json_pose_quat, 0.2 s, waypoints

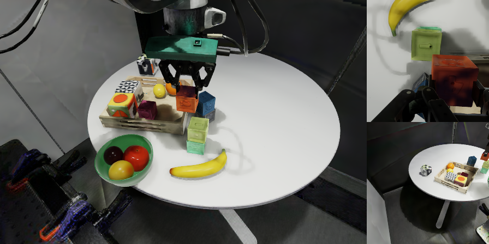R 557 -148 186, 0 0 -100, -42 91 0, 48. Camera 214 -417 498, 55 47 -69, 62 -79 -4
{"arm": {"position": [0.557, -0.148, 0.186], "rotation": [0.002, -0.216, 0.976, 0.002], "gripper": 0.048}}

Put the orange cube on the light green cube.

{"arm": {"position": [0.548, -0.166, 0.191], "rotation": [0.003, -0.212, 0.977, 0.002], "gripper": 0.007}}
